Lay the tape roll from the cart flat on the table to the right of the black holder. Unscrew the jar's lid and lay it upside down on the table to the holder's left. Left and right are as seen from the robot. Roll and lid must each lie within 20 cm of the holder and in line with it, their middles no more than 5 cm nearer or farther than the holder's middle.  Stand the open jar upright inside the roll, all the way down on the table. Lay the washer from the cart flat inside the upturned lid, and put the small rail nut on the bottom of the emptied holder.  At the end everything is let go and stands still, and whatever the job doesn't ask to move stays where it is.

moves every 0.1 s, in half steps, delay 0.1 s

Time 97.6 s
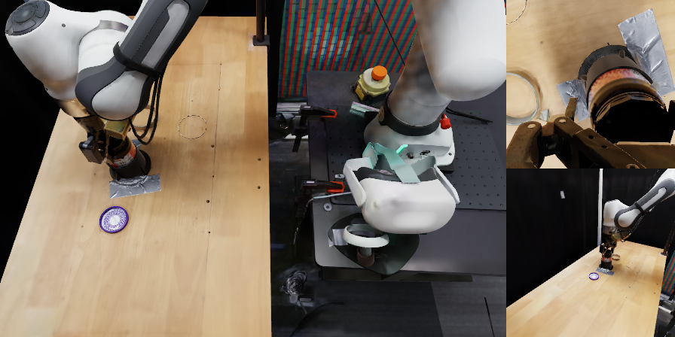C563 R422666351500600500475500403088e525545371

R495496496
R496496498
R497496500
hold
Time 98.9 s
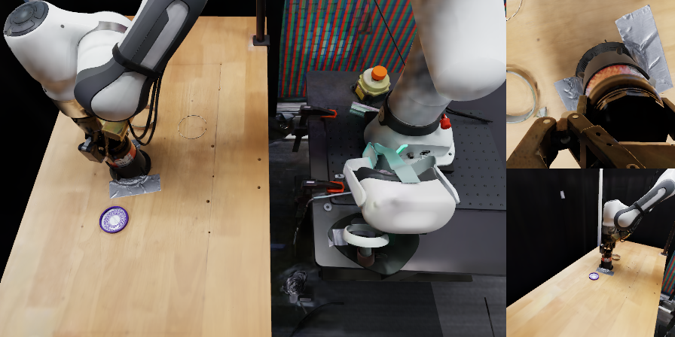C563 R421666351499600500474500403071e525545371

R504500502500500497460
hold
hold
R504500502
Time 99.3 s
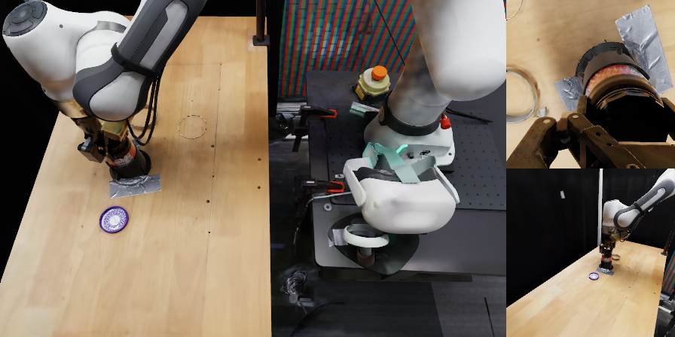C563 R420666351500600500474500403071e525545371

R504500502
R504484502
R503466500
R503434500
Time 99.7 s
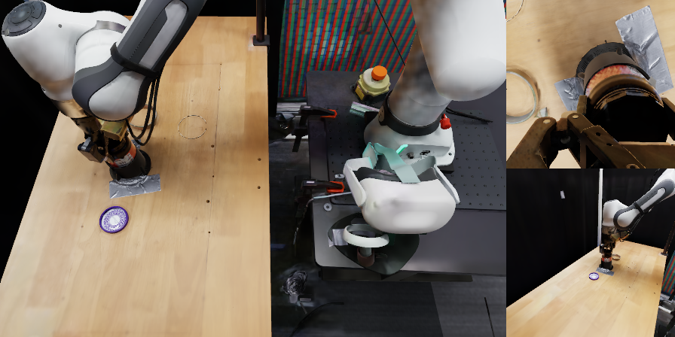C563 R421666351500600500474500403071e525545371

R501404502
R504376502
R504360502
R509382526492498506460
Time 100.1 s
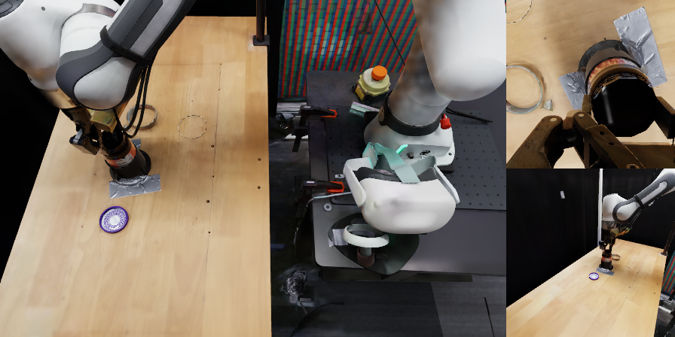C563 R420656351502600501474501404058e527543371

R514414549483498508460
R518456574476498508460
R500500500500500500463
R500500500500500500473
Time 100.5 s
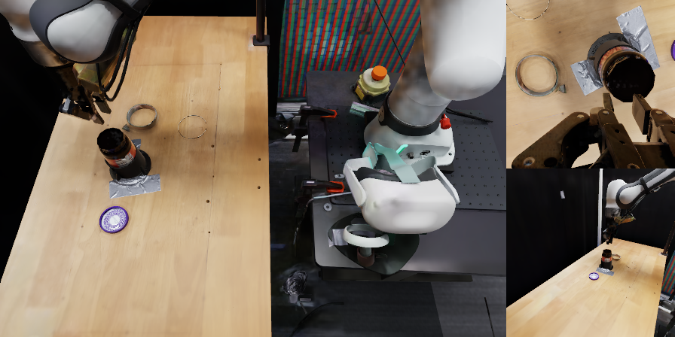C563 R420643359500600496473496404022e532537373

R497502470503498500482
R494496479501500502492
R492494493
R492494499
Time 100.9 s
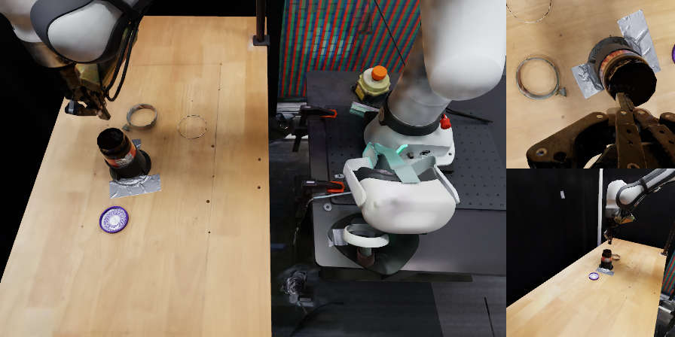C563 R421643357501600496474496404000e532537373

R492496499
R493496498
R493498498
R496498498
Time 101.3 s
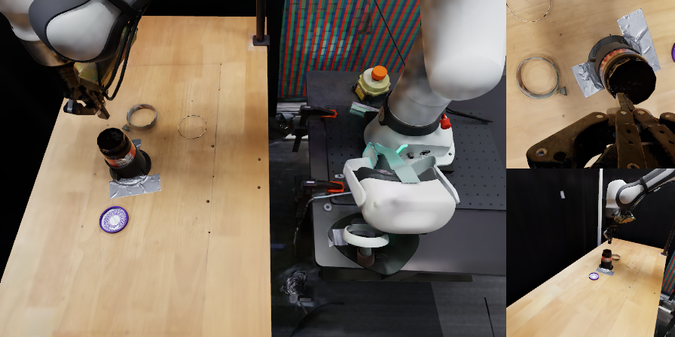C563 R420643357501600496473496404000e532537373

R496498498
hold
hold
hold
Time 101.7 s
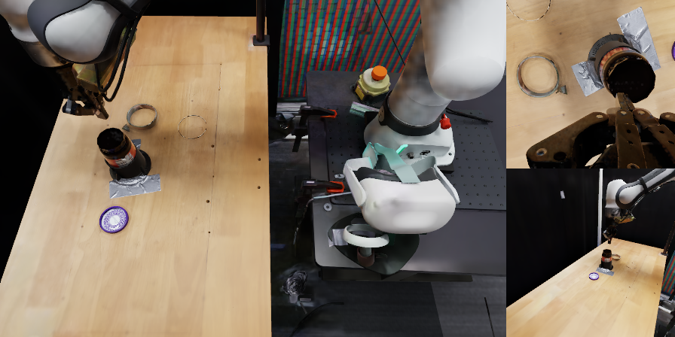C563 R420643357500600496473497404000e532537372

hold
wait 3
R500504493500498503540
R499510486501498502540
R502516479503498500540
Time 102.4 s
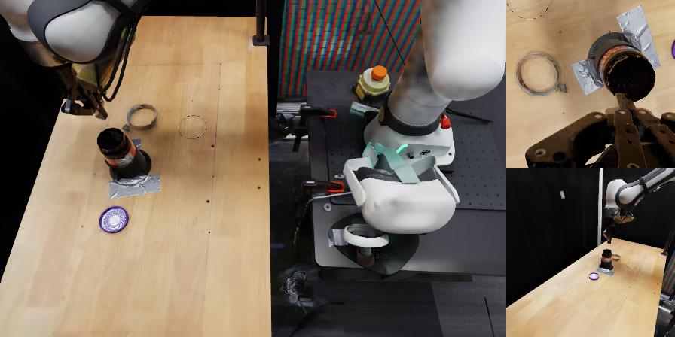C563 R419643357500600496473497404006e532537372

R502520476504498502540
R502526476506498501540
R503528480506498501540
R502532486508498501540
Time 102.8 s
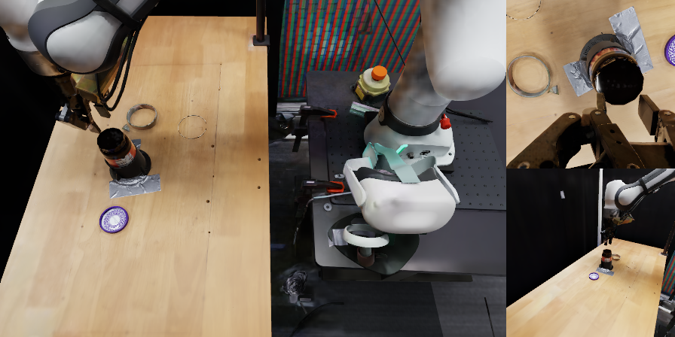C563 R419644352499600497474497404043e532538371

R502536489508500501540
R501546494506500501531
R502556499506500501522
R502568503506498501512
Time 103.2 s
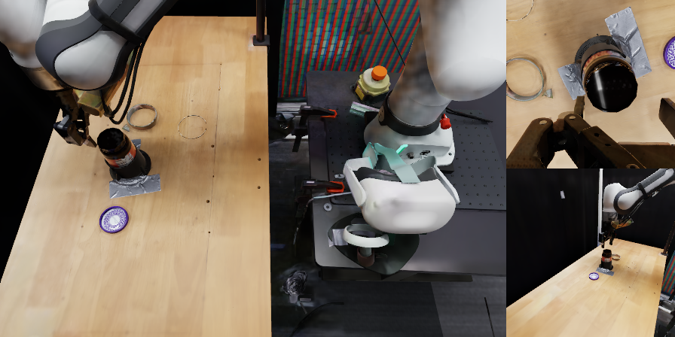C563 R419648350499600499474498404080e530539369

R502572506
R502556506
R501550504
R501542504
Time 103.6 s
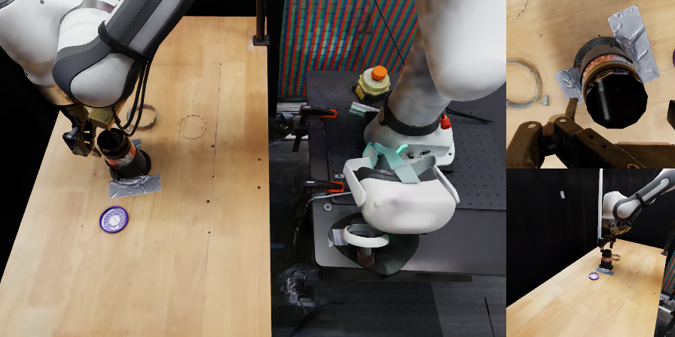C563 R419657350499600499474499403087e527542369

R501540504
R502536503
R502528503
R504526505
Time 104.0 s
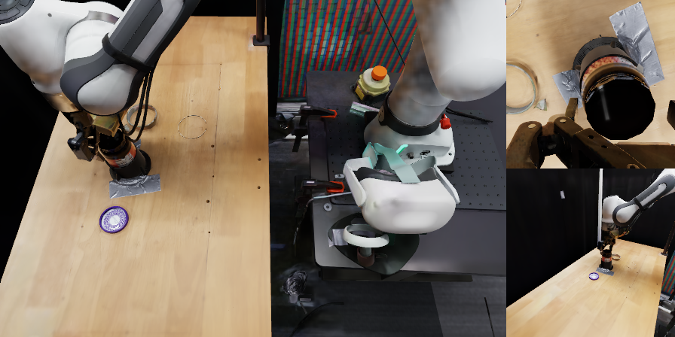C563 R419661350499600499474499403087e526544369

R504524505
R504526505
R504528505
R502528503
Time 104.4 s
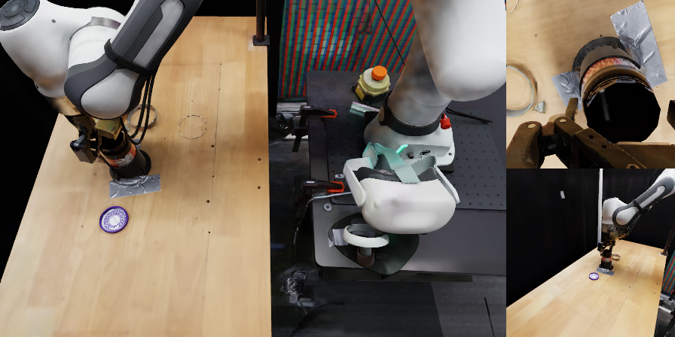C563 R419664350499600499474499403087e525545369

R504522502
R504516502
R502510503
R504508505
